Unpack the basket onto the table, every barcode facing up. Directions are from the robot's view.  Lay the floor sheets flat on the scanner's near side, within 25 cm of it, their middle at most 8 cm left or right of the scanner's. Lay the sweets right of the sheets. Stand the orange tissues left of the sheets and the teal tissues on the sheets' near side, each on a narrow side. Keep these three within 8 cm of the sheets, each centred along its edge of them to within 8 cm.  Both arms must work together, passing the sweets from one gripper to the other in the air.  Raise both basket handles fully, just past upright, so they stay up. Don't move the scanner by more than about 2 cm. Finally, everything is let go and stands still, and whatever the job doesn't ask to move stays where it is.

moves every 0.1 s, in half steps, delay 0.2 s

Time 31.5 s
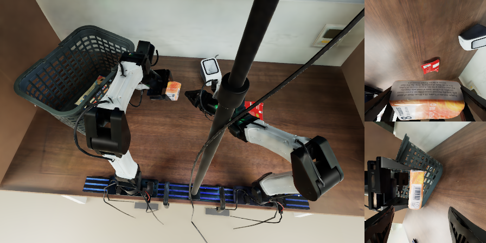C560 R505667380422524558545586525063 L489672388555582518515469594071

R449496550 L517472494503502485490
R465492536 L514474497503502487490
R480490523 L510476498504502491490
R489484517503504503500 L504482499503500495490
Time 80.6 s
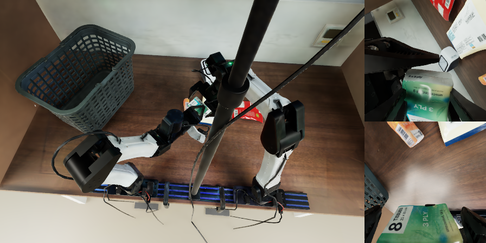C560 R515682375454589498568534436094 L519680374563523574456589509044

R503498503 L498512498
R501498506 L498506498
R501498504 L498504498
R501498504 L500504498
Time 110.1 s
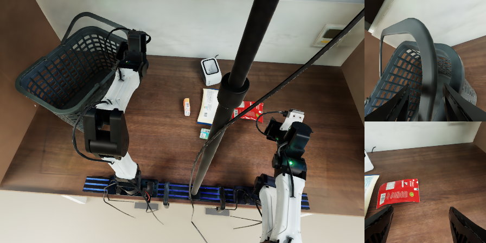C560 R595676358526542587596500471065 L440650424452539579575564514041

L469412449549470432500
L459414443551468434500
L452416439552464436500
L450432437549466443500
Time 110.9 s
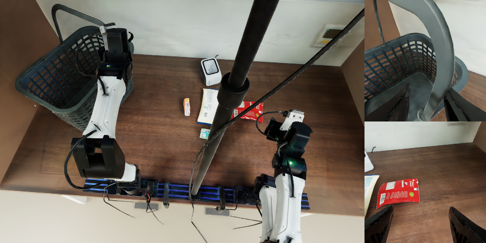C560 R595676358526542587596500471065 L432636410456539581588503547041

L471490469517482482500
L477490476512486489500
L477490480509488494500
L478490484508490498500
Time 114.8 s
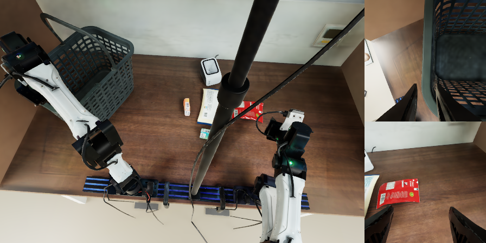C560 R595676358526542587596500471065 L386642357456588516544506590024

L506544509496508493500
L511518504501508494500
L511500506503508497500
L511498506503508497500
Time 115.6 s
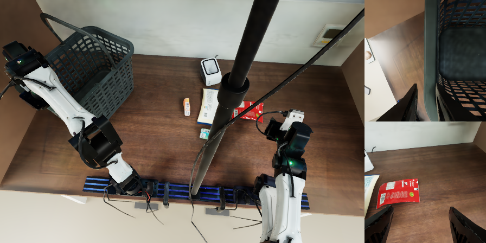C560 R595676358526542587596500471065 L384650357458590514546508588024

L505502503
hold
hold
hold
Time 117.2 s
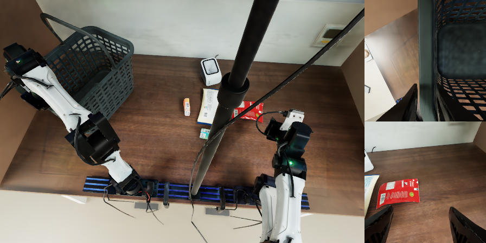C560 R595676358526542587596500471065 L383654358463592513548508587024

L490518500497496495500
L490516502497496497500
L490516500497496497500
L492514502
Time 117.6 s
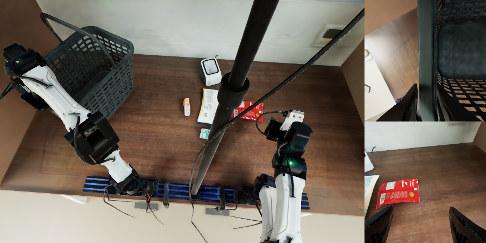C560 R595676358526542587596500471065 L383655358463592512548508587024

L494508501
L496508501
L496506501
L496508501
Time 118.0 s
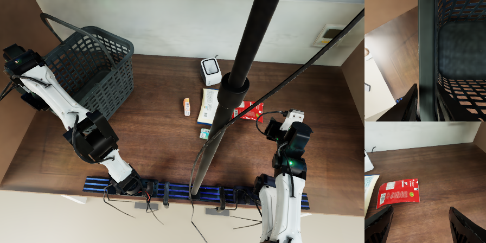C560 R595676358526542587596500471065 L383656358464593511548508588024

L496506501
L496506501
L496506501
L498506500
L498506500
L498506500
L498506500
L498506500498500498487
L498506500498500498487
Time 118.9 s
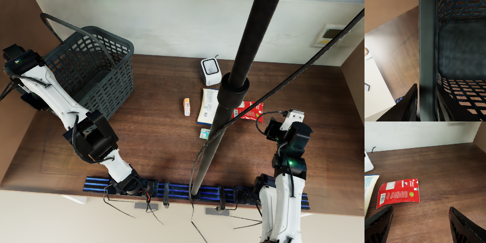C560 R595676358526542587596500471065 L382656358464593511547507588024

L498506498498500498491
L498506498496500499491
L498506498496500499491
L498506498
L498506498
L498506498
L498506498
L498506498
L498506498
L498506498
L498506498
L498506498
L498506498
L498506498
L498506498
L498506498
L497498495493498506506
L496490491490496510500
L496480489487496517500
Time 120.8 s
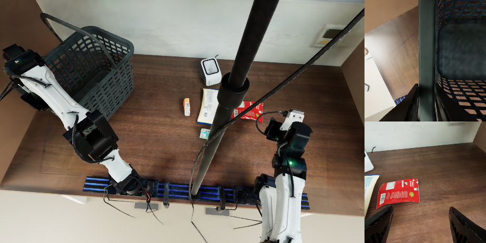C560 R595676358526542587596500471065 L382656359464593512547507588021

L493472487482496522500
L493464487481496526500
L494454489480498531500
L494444491481500535500
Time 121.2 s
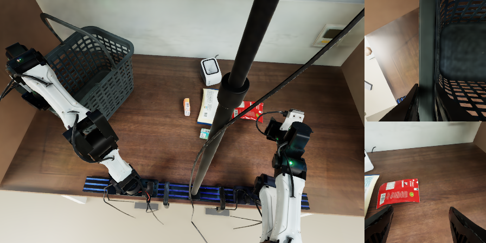C560 R595676358526542587596500471065 L382655359462592508545511588021

L496436493483502536500
L497430497487504537500
L500426498489506537506
L500428498493506532500
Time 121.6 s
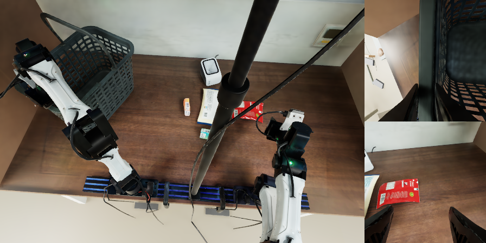C560 R595676358526542587596500471065 L383654359455589499544523587022

L500432498494506530500
L499438494496506528500
L498442492497504525500
L498444490499504523500
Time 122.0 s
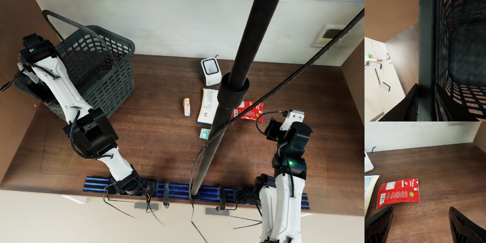C560 R595676358526542587596500471065 L383652361449586497544529585022

L498444490500504520500
L498444490500504520500
L498444490500504520500
L498450488500502518500
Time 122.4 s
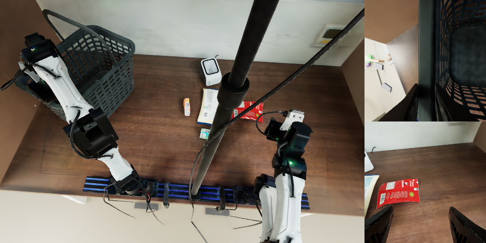C560 R595676358526542587596500471065 L383651361448585497544530584022

L497460484501500514500
L499470486502498510500
L507496496504500499506
L507516505503502493500
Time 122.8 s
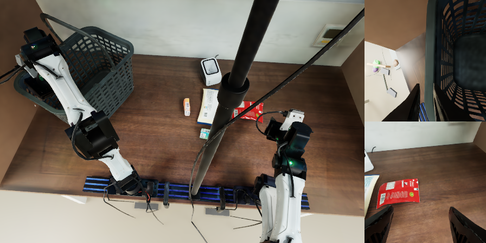C560 R595676358526542587596500471065 L382644360439579496542536584018

L506520509500502492500
L508522507500502492506
L506520507500502492500
L506516507501502494500
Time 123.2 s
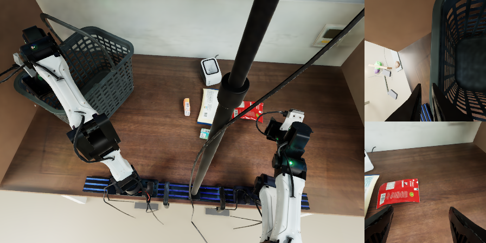C560 R595676358526542587596500471065 L382642359438578497541536584014

L503510505501500496514
L501506504
L498504502500500500493
L498504502500500500493
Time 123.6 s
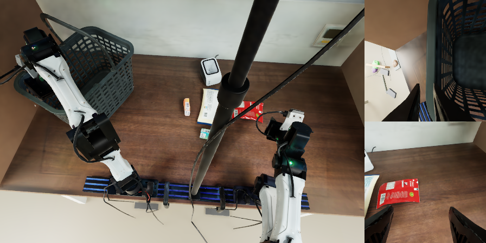C560 R595676358526542587596500471065 L383644359440580498543534583021

L498502500500500500493
hold
hold
hold
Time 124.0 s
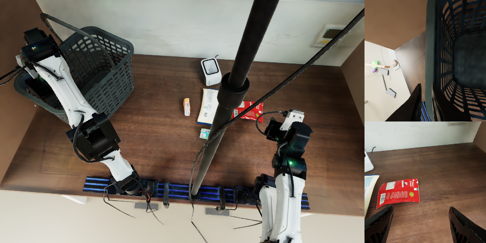C560 R595676358526542587596500471065 L383645360441581498543534583013

hold
L513490503520508506500
L528482506537518513500
L554474485544526515500
L571470467544530515500
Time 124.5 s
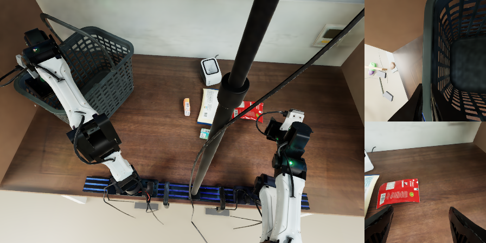C560 R595676358526542587596500471065 L383645362438579504544530585012

L572476462542530514495
L565486468540530514495
L555494472539528518493
L554498476537528521500
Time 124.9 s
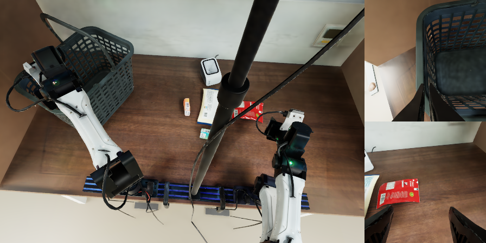C560 R595676358526542587596500471065 L393639357432565534552511585005

L546504478534526526500
L541510481533524530500
L532524485529520533500
L528534488526518535500
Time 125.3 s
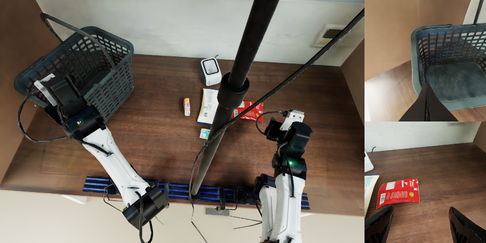C560 R595676358526542587596500471065 L400637352428541556561499580000

L520556488521514532500
L514574487516510529500
L509582494510508520500
L506578501507506515500
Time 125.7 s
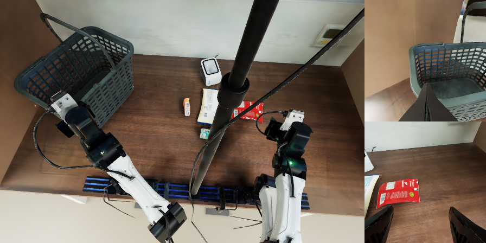C560 R595676358526542587596500471065 L404641349425511565565497576000

L500576508499506506500
L492580510494502499500
L493552508494502499500
L497526503
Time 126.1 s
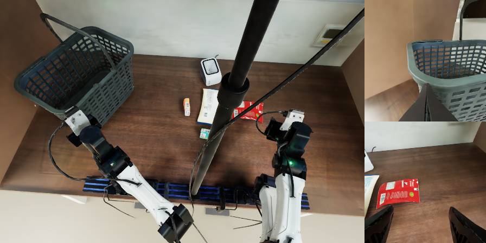C560 R595676358526542587596500471065 L404655349426502567567498574000

L500504502
hold
hold
hold
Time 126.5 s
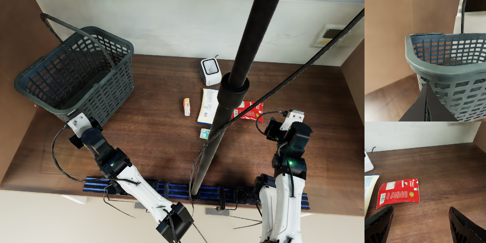C560 R595676358526542587596500471065 L403659349426504568568498574000

hold
hold
hold
hold
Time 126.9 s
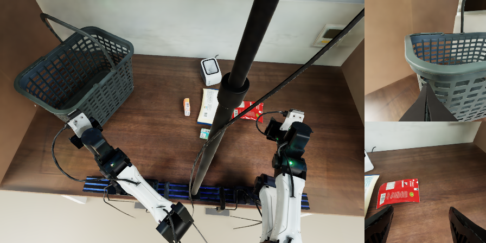C560 R595676358526542587596500471065 L403660350427504568568499573000

hold
L490486492503498503500
L481474488508496509500
L465478489506492509500
L456496497503492503500
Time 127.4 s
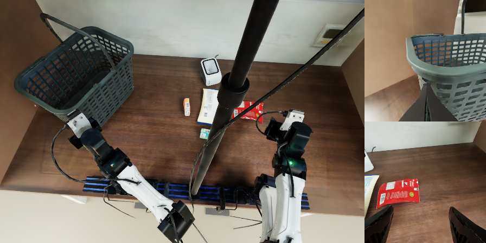C560 R595676358526542587596500471065 L402658348425501567567500575000

L450520504497492495500
L450526506494494491500
L463526510494496489500
L474522514494500491500
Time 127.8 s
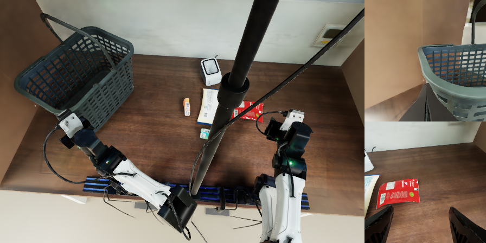C560 R595676358526542587596500471065 L395655347422495562562500578000

L488508513
L499502513
L502496512500504500500
L505494513
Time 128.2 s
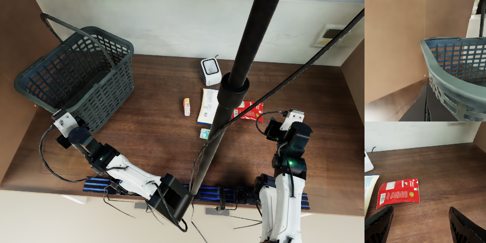C560 R595676358526542587596500471065 L391659348421501561561500579000

L505496513500504498500
L505498513500504498500
L502496510
L500496508
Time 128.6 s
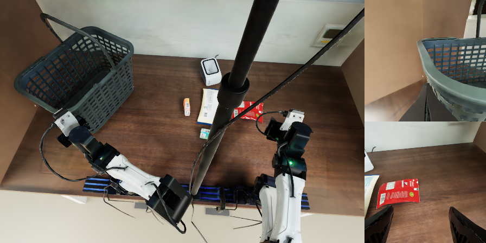C560 R595676358526542587596500471065 L391659350422500563563500578000

L499496506
L499496506
L499494506
L499492504
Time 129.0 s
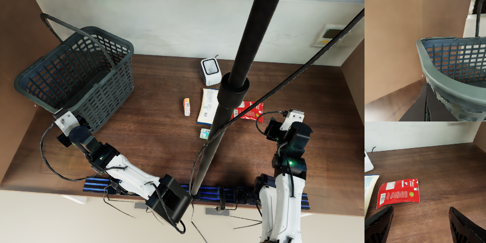C560 R595676358526542587596500471065 L392659350423501563563500577000

L498490502
L500488500
L500488500
L500492500
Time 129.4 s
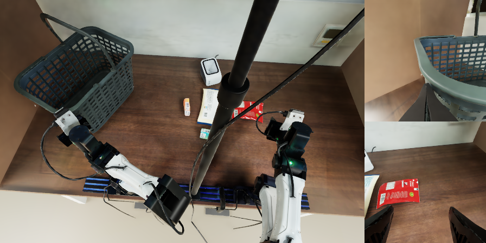C560 R595676358526542587596500471065 L392659351423502564564500577000

hold
hold
hold
L500492500
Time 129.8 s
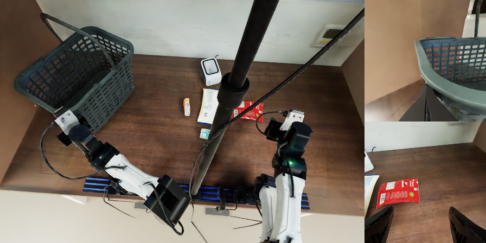C560 R595676358526542587596500471065 L392659351423501564564500577000

L500488500
L500480500503502503500
L500476500503502505500
L500474500505500505500
L500472500506502507500
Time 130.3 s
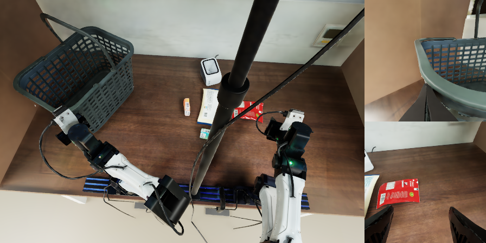C560 R595676358526542587596500471065 L392657351423501564564500577000

L502470502506502507500
L503466503506502507500
L504470507505500505500
L504478509502498502500
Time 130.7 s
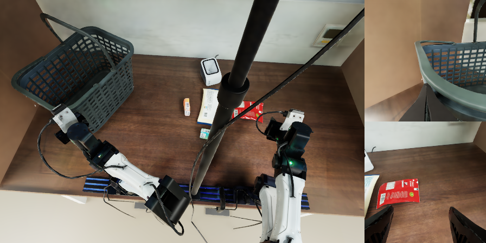C560 R595676358526542587596500471065 L392654351423498564564500577000

L505478513500498498500
L505474513497498495500
L504478509
L500484502
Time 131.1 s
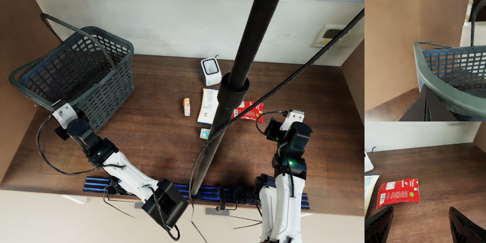C560 R595676358526542587596500471065 L393650353423499564564500577000

hold
hold
hold
L504484507497500497500
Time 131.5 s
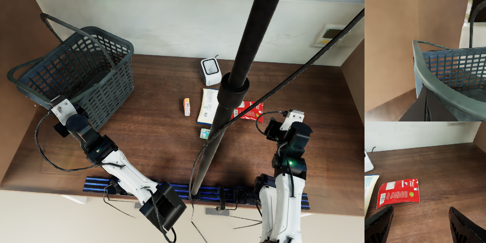C560 R595676358526542587596500471065 L393648354423499564564500577000

L507468513494498493500
L513442522494498493500
L513424524497498497500
L517418531497496497500
L518420537497496497500
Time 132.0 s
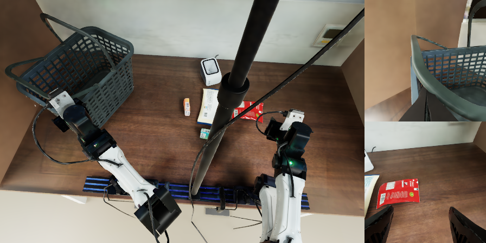C560 R595676358526542587596500471065 L395642357423506564564501577000

L522422544499496496500
L525424550499494496500
L528438557501494496500
L529448561501494496500
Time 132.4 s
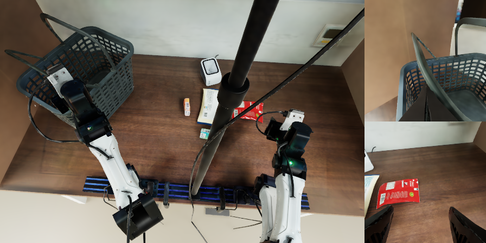C560 R595676358526542587596500471065 L400628366426510567567502574000

L532468565499494496500
L534472566501494496500
L531486559499494496500
L525498552500494498500
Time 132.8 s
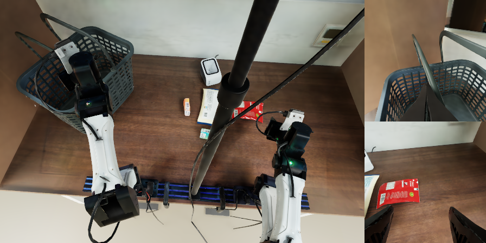C560 R595676358526542587596500471065 L408619380428512568569501572000

L521506541500494498500
L517508533
L511506524500496500500
L510506520
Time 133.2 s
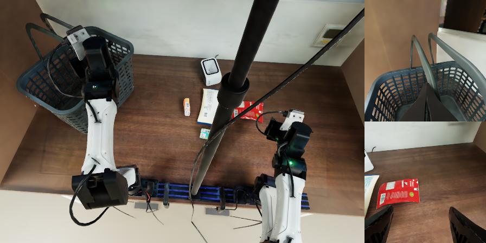C560 R595676358526542587596500471065 L413618389428513568568502573000

L510508518
L508510517
L507510515
L507510515500506498500
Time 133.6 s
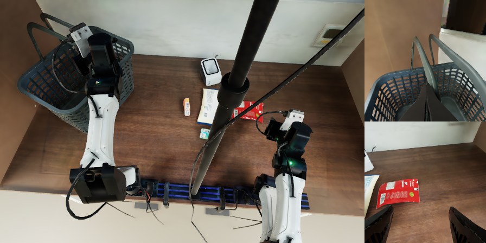C560 R595676358526542587596500471065 L414618390425512565566502575000

L507510515500506498500
L507510515500506498500
L507510513500506498500
L506510511498506498500
L506510509498506498500
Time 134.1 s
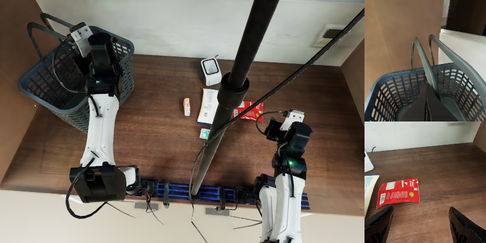C560 R595676358526542587596500471065 L414618391425512565566501575000

L506510507
L503508505
L500508502
L500506500
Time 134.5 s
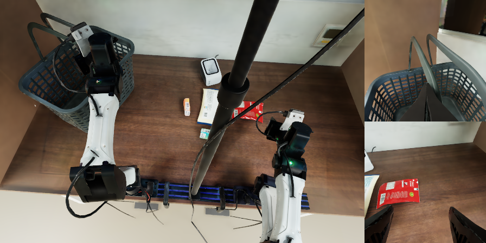C560 R595676358526542587596500471065 L414618392427512567567501574000

L500506500
L498506498
L498506498
L498506498
L498506500
L498506498
L498506498
L500504498
hold
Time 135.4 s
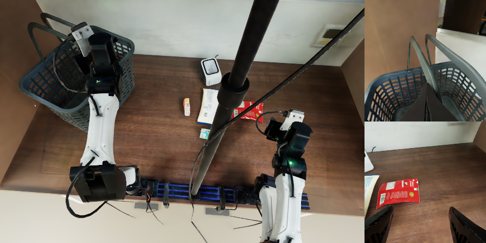C560 R595676358526542587596500471065 L415618392427513567568501573000

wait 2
L495500487
L493498477
L492494455
L494482434
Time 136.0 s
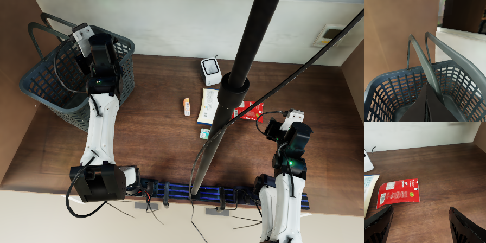C560 R595676358526542587596500471065 L415620392428514568568502573000

L495470407508496500514
L498464392511494502512
L502466391511494502526
L504470395509492502518
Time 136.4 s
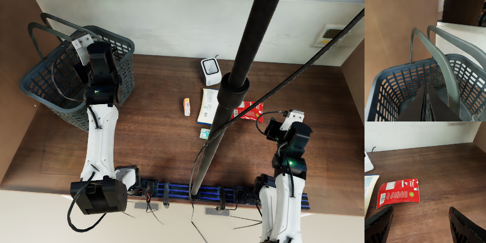C560 R595676358526542587596500471065 L416621383429517569570503571008

L504476413506492501523
L503478426506492501516
L501480449507492503512
L498478460509492502506
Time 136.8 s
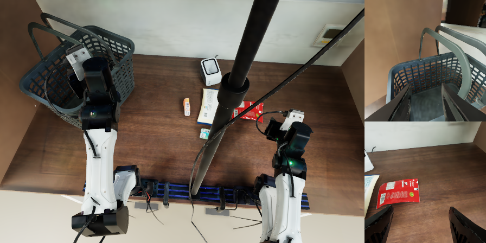C560 R595676358526542587596500471065 L418619369430516569571503571041

L494482471507492503500
L491486477504492501500
L492486481504492501500
L492486481506492501500
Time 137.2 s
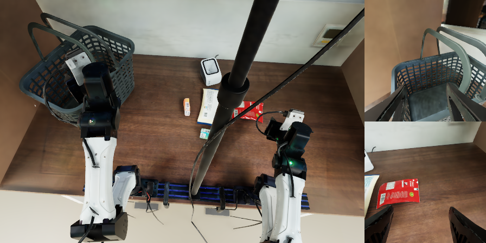C560 R595676358526542587596500471065 L419618365430515570571502571050

L492484481507492503500
L492484481507492503500
L492486483504492501500
L496490489504494501500
